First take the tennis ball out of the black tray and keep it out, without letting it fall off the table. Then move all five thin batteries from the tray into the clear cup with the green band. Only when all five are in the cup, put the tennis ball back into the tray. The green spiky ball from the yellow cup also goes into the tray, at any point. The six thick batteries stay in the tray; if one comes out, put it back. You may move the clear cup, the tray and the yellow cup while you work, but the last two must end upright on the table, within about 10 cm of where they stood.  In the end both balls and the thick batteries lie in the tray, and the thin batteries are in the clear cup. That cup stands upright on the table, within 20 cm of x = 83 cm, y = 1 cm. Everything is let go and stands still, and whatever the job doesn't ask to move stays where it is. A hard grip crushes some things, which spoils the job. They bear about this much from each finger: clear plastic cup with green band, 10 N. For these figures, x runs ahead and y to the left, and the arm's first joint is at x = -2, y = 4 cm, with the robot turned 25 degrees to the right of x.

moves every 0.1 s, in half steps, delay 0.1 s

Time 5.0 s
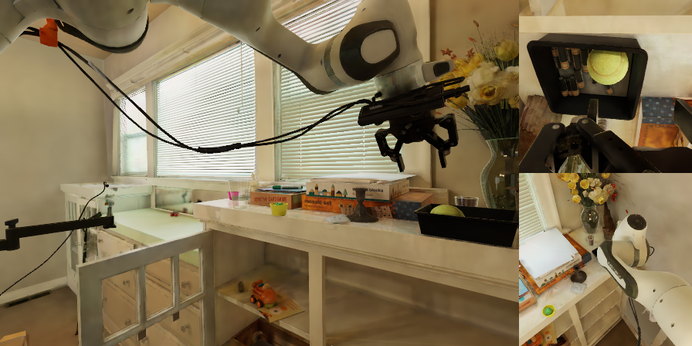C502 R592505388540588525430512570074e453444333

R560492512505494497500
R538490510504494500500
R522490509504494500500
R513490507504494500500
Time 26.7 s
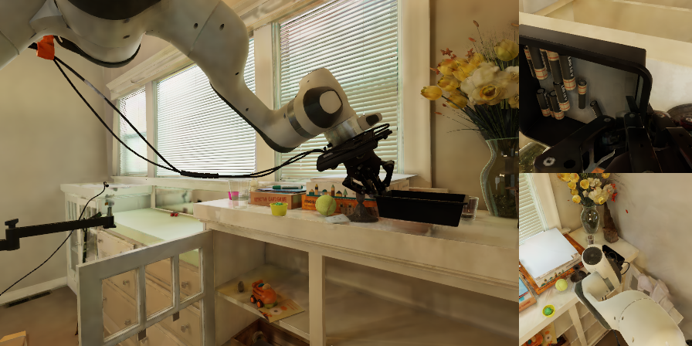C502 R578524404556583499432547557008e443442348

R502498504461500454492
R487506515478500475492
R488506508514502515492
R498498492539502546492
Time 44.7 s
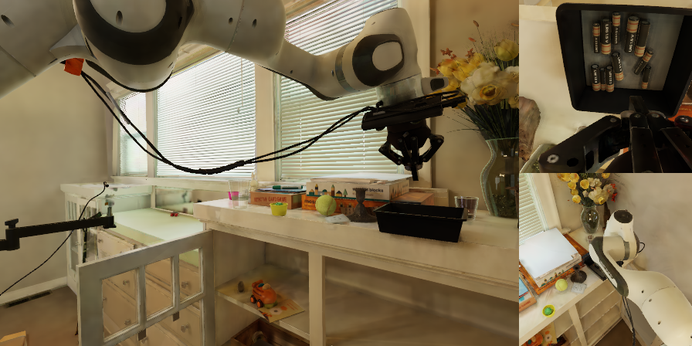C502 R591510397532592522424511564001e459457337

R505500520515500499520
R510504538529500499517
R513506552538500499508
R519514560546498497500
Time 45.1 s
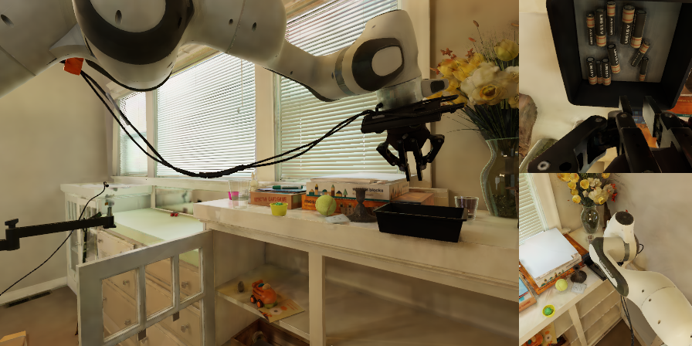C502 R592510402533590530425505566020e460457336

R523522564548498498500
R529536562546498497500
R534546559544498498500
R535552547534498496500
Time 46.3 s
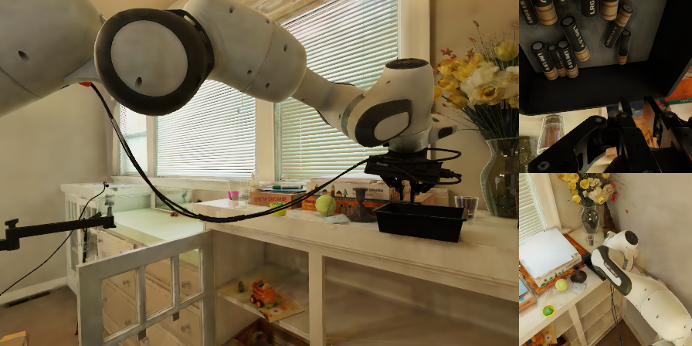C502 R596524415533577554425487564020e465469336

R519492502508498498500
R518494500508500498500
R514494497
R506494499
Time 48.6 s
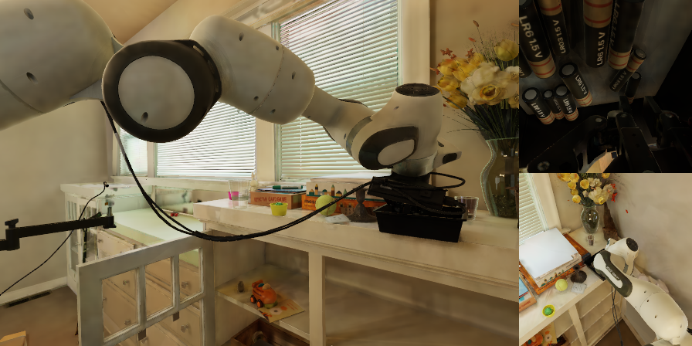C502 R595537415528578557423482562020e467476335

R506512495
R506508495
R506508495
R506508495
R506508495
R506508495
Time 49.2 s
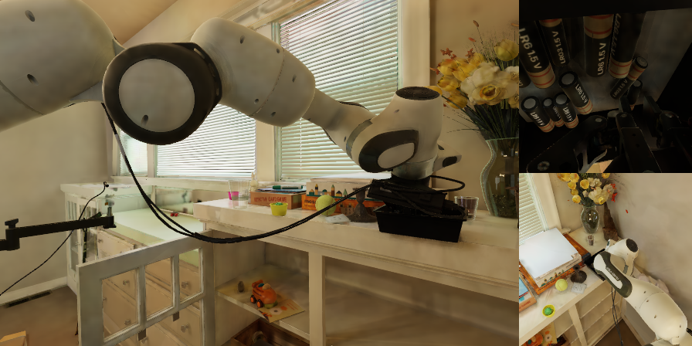C502 R595538415528578557424482562020e467476336

R506506495
R502506495
R500506496500500500480
R498506496501500502480
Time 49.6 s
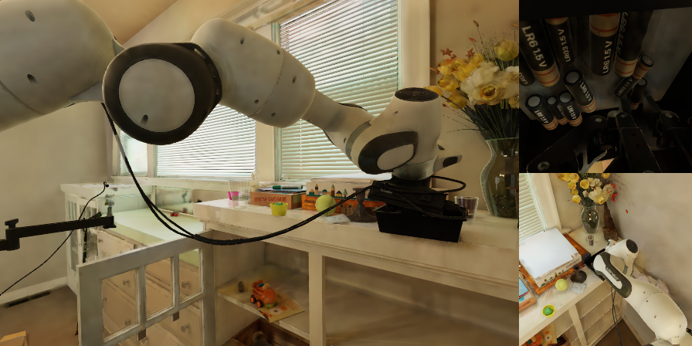C502 R597538415530577557424483563017e467476335

R496506497499500503483
R496504500499500503491
R496504500499500503491
R496504500499500503491
R496504500
R496504500
R496504500
R496504500
R496504500
R496504500
R496504500
R496504500
R496504500
R496504500
R496504500
R496504500
R494484492
R492462484
R486424471
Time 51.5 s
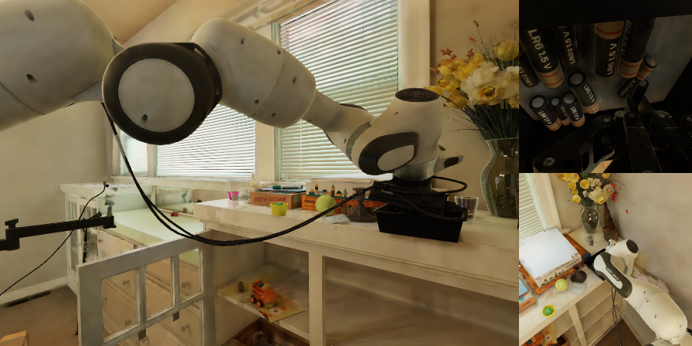C502 R597538413530577556424483563009e467473334

R480384461497498504491
R446362478485496505491
R410358498471494510491
R376380524455494513491
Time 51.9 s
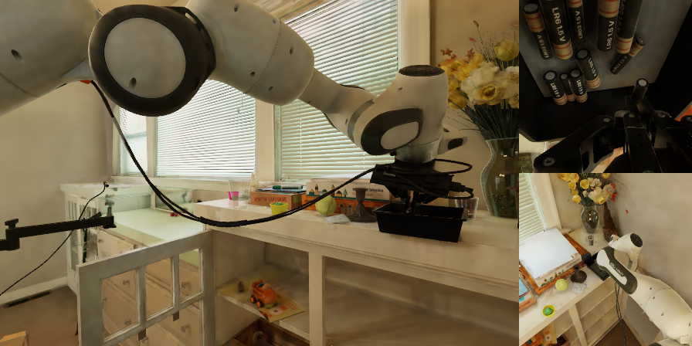C502 R592525411526580554422484561009e464465334

R357402540445496514491
R349424560447498511491
R352438570453498508491
R358452578462498505491
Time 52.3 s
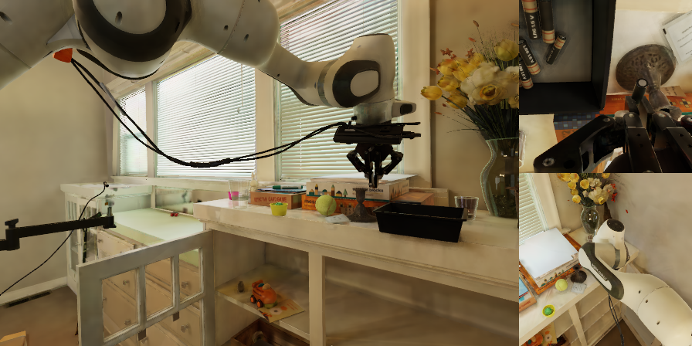C502 R567513424516593532419493558009e454451341

R365458583468500503491
R372464589478500500491
R378466595483500497491
R380468600489500496491
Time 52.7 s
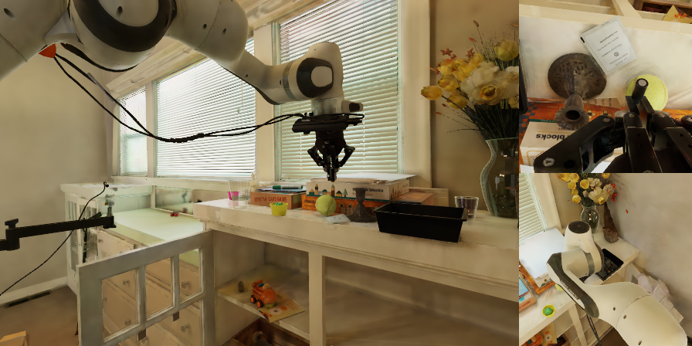C502 R548511438512597523417497556009e446446348

R382470604491500496491
R381470607494500496491
R381468611496500496491
R380468614496500496491
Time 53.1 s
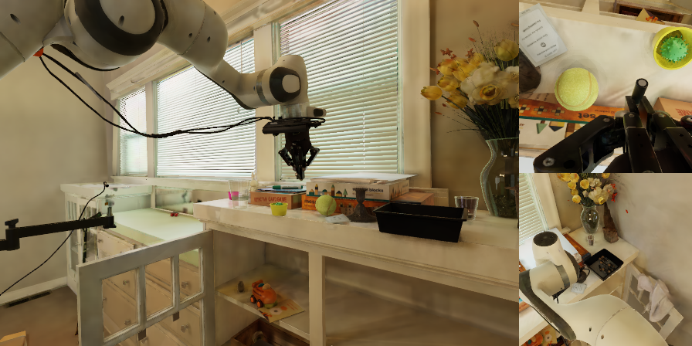C502 R525511458510597521415498553009e439444355

R382468617496500496491
R383466619497500495491
R388466625501498493491
R396472626504496494491
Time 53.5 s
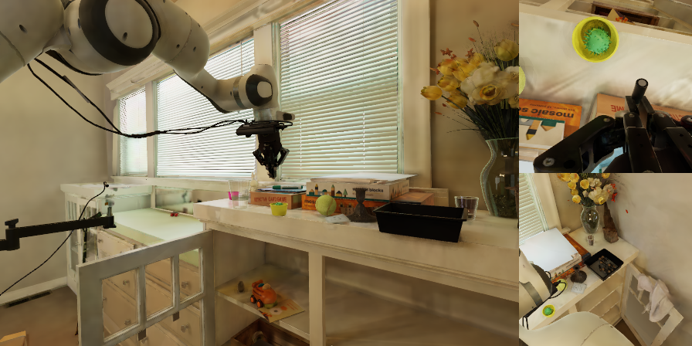C502 R504510475509598519413499549009e432446362

R403478623505496493491
R416482609505496493491
R429482598505496493491
R446480581505498493491
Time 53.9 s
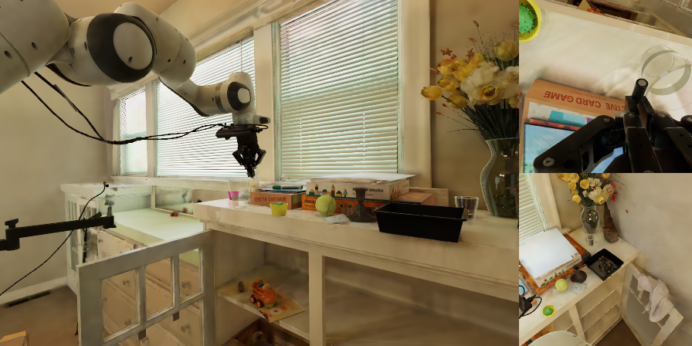C502 R489510488509597521411499545009e428449368

R460478567507500492491
R477478552506500495491
R486476543506502495491
R498474532506504495491
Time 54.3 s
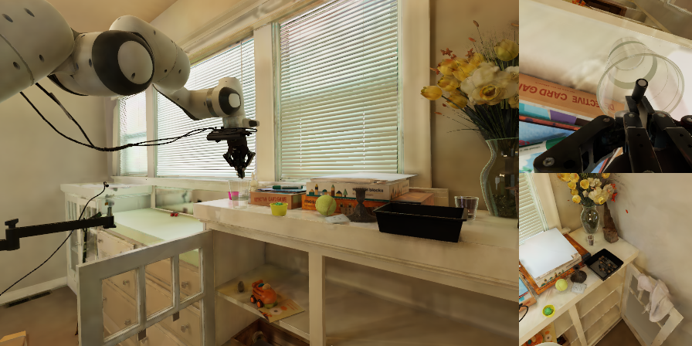C502 R482511495509597522409499542009e426452371

R504474525505504493491
R505474520504504494491
R505474520504506494491
R505474520504506496491
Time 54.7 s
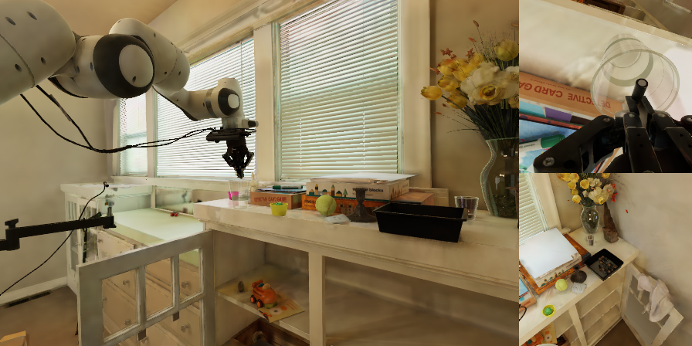C502 R482511496509597522409499542009e426453372

R505474520504506496491
R504476518504504496491
R504478513
R504482507
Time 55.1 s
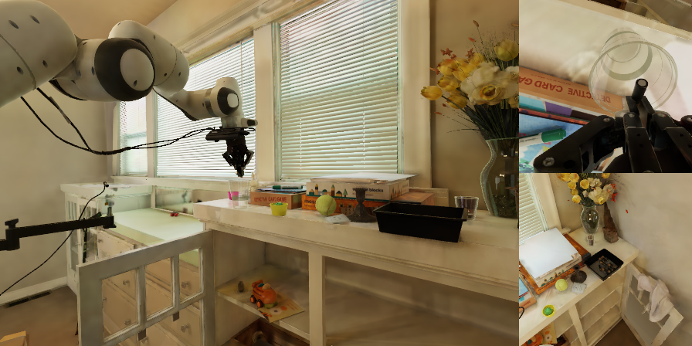C502 R482509498512597524410500543009e426454373

R504488503
R503494501
hold
hold
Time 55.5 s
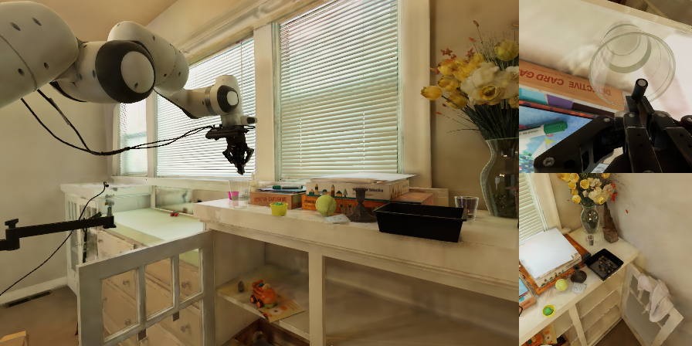C502 R483508498512596524410500544009e426454373

hold
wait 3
R497518495496500502491
R497538490495500503491
R496558488491500504491
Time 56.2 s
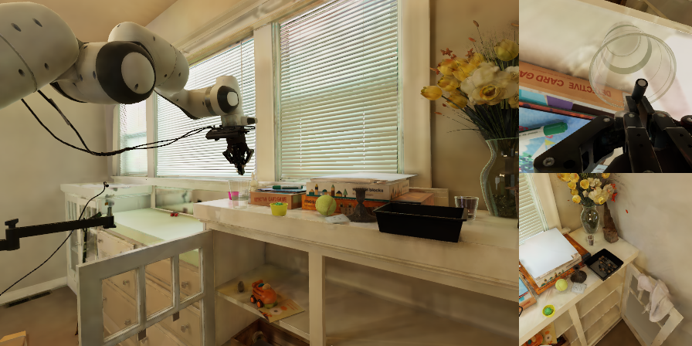C502 R483510498511597523410500544009e426456374

R495572485489500505491
R495574485489500505491
R495568485489500505491
R497552486491500504491
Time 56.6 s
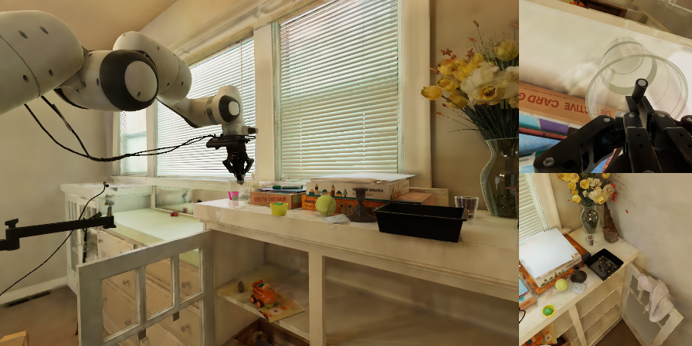C502 R482520497509598518410500544009e426458375

R498538487493500504491
R500520491
R502506495
R502500495
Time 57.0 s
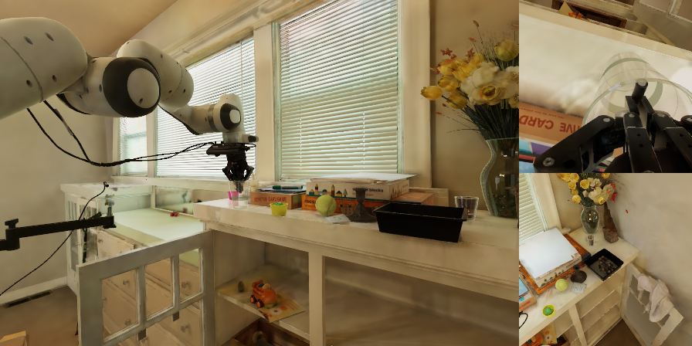C502 R481525495507599516410500544009e427460376

R503496496
R503498496499500498514
R503498496499500498506
R503498496500500500506
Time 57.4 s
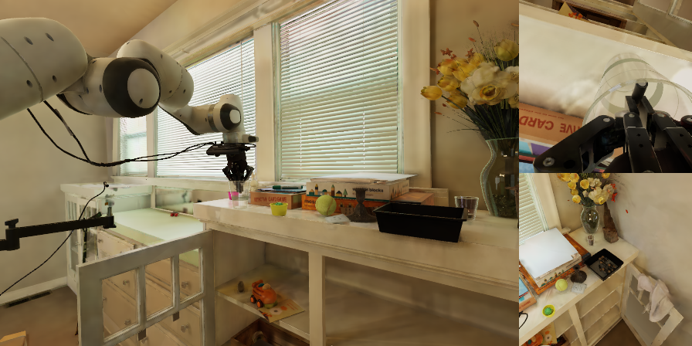C502 R481525496508598516410500544016e427461376

R503498496
R500502496
R500502496
R500502496
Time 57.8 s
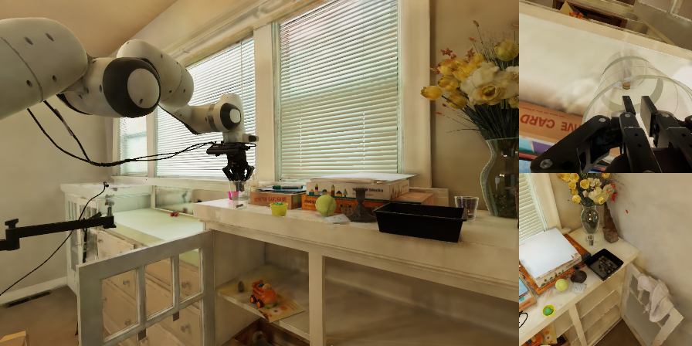C502 R482525495508598516410500544015e427460376

R500502496
hold
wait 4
R498476501504500498500
R500456504505500497500
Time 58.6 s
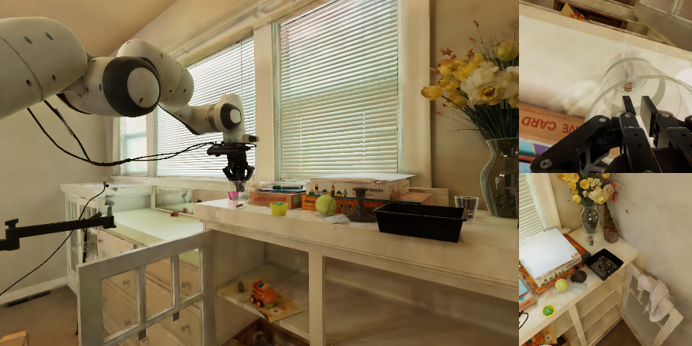C502 R482525495508599515410500544015e427459375

R503418510511500495500
R504390513514500493500
R523388493514502493500
R542396472513504494500
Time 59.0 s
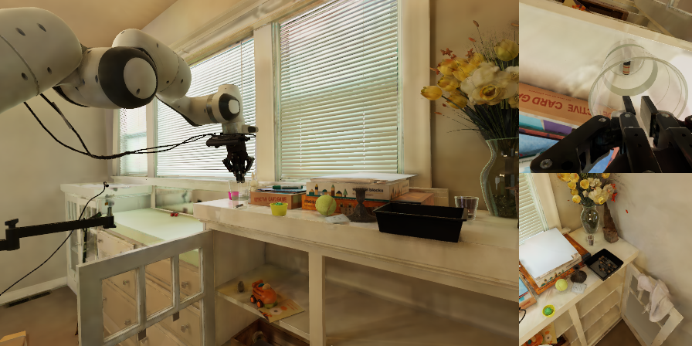C502 R483511496511597520410501544015e427454373

R574438434510510497500
R600476405506512499500
R613504387503514501500
R615514377501514502500
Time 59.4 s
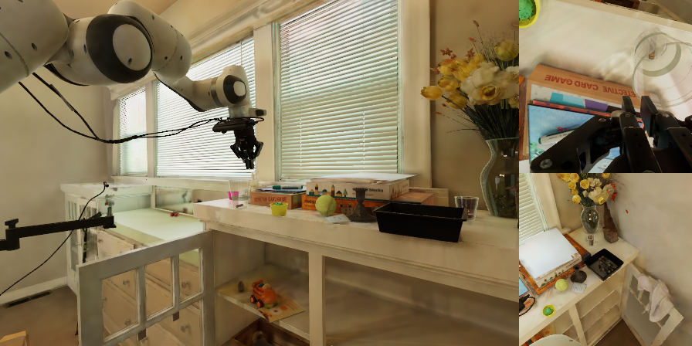C502 R497504484514597522414501551015e429446365

R610512380503512501500
R604508385503512501500
R604504390504512500500
R605504393506514499500
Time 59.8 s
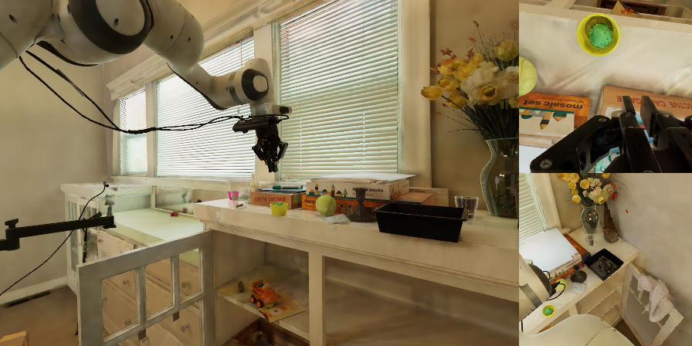C502 R519506461516597519420501560015e434439355

R610504398508514498500
R614506402508514498500
R617506408510514497500
R622504412512516496500
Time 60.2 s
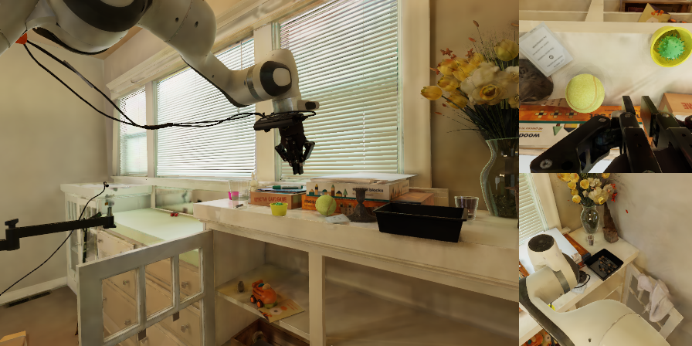C502 R538508442518596519427500568015e438438348

R626506417513516494500
R630506421514518493500
R636510427516518492500
R643514433518520491500
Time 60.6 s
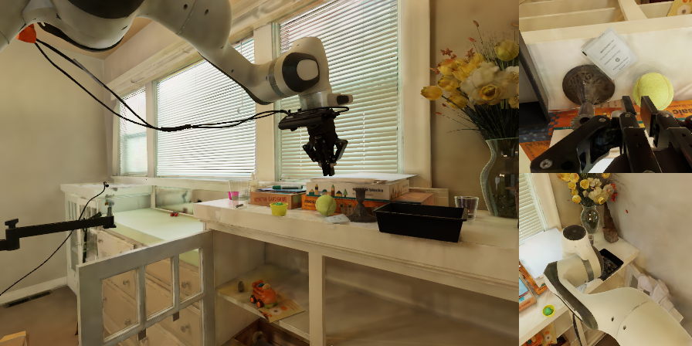C502 R554508426523595521435499576015e443439344

R650514438517520489500
R656514440519520488500
R652516451519518488500
R648518457517516489500
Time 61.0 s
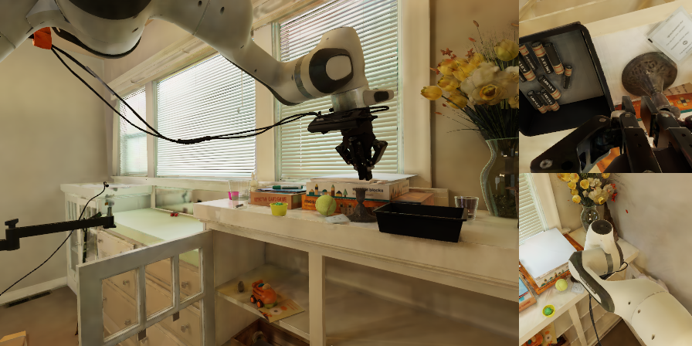C502 R574511411529593523445496584015e450444340

R631532475515512490500
R614546492513508489500
R587554512509504491500
R569554526507500492500
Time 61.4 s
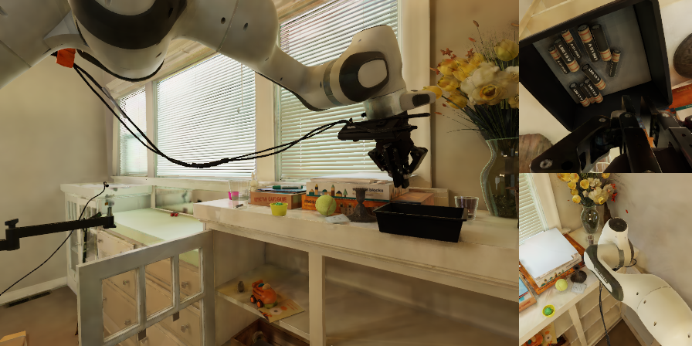C502 R589517403532591524452494588015e457454339

R550542533507498492500
R540530531508498494500
R530514529508498494500
R524502526506498495500
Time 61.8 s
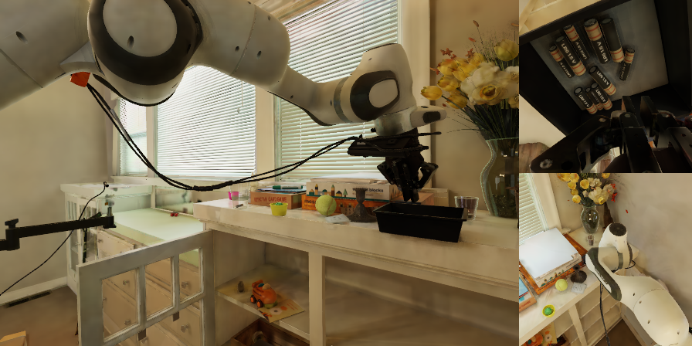C502 R593524404533591525452493588015e461462340

R521496523506498495500
R518496522504498496500
R515498521504498496500
R513500521504496496500
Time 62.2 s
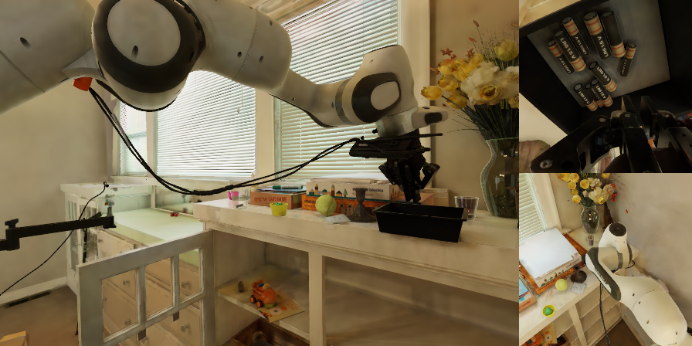C502 R594523405534590526452493588015e462465340

R512498519504496496500
R513488516504498496500
R513478512504498494500
R509476509
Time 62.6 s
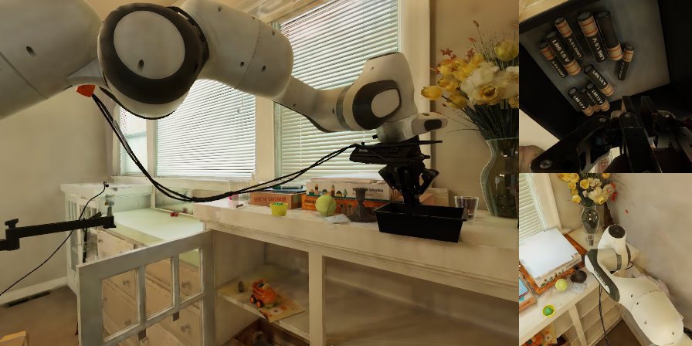C502 R595525407534590527452492587015e462467341

R504482504
R501492502
hold
R499502498
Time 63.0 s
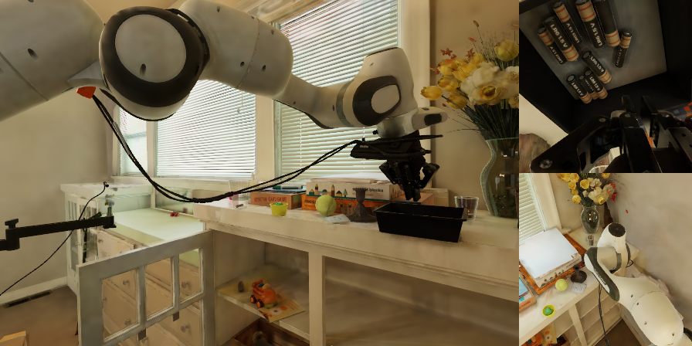C502 R595523407536589528451492587015e463468341

R499502498
R499502498
R499504498
hold
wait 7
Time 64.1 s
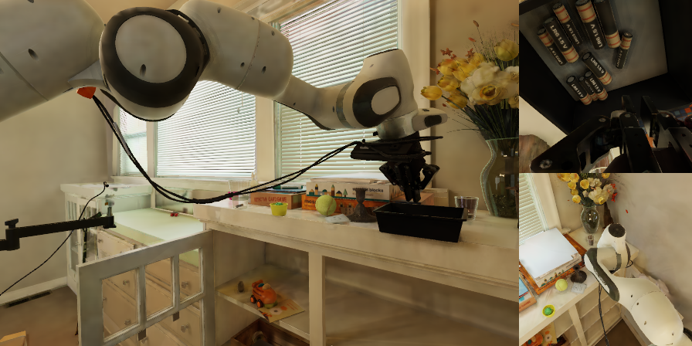C502 R595524407536589528451492587015e463468341

R497498499
R498508496499506503500
R499520494499512503500
R500530491498518505500
R502538490498522505500
R504544489496522504500
R502550490496522504500
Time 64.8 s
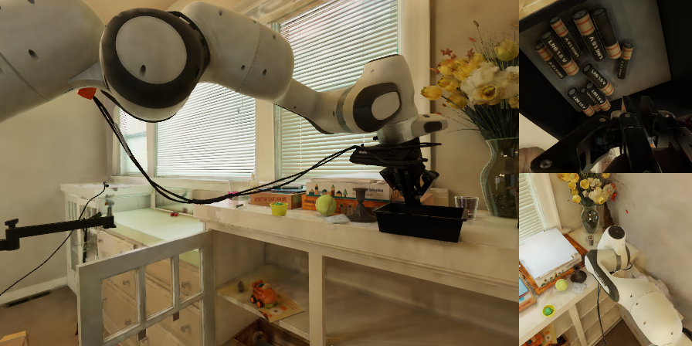C502 R595529406534590526458490590015e463469341

R501552493495518503500
R499552494495512503500
R499544494495510503500
R501538493495508503500
